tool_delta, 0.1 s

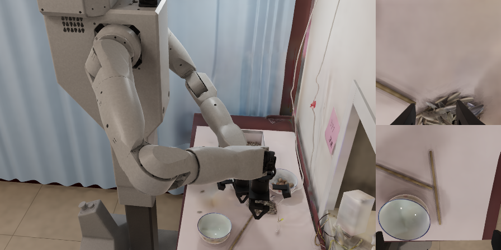R 240 1029 998, 0 100 1, -13 1 -99, 89. L 228 1238 1252, 1 100 2, -8 -2 100, 34. Base. Head 0 62. Camera 1314, 0 56 83, 100 0 0

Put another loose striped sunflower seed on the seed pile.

R500500500500500500500 L529500505499501501501 B500500500
